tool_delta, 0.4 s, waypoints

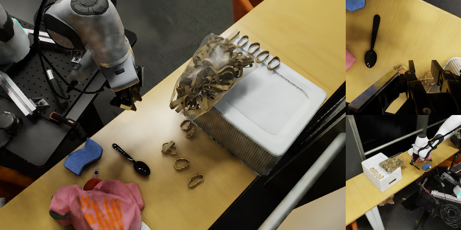R -99 744 415, 15 99 -7, 39 1 92, 30. Camera 900, 1 89 45, 100 -1 0

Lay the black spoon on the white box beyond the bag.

R533399608505495532499
